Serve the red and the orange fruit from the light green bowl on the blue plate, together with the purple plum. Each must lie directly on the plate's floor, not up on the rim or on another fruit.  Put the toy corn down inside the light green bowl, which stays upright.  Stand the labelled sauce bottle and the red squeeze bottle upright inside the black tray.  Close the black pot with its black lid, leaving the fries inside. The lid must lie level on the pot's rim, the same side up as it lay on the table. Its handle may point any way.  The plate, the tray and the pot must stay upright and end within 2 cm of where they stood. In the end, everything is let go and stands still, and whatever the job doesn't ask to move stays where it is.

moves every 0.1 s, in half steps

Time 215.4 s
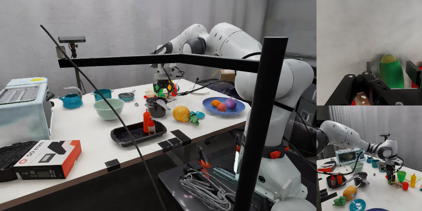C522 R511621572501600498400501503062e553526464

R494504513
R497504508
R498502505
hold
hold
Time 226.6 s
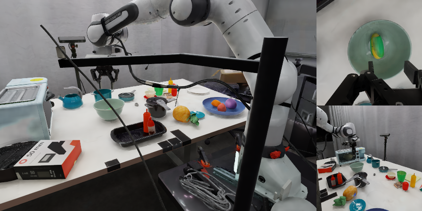C522 R433580499498600502400498504056e531491428

R511500489496498495500
R509498490496498495500
R506498493
R504496494
R501496497
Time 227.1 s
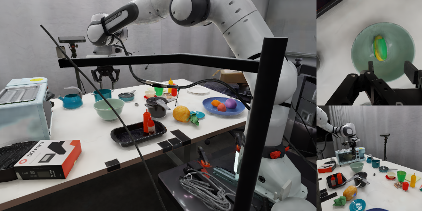C522 R435580498500600500400500504056e531491428

R499496498
hold
hold
hold
hold
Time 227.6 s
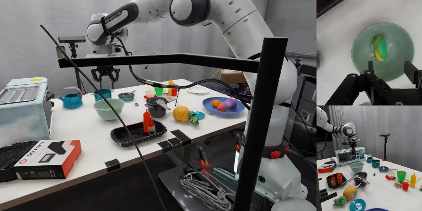C522 R435580497500600500400500503056e531491428

hold
hold
hold
hold
hold
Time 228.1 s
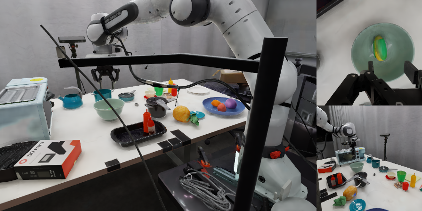C522 R435580497500600500400500503056e531491427

hold
hold
hold
hold
hold
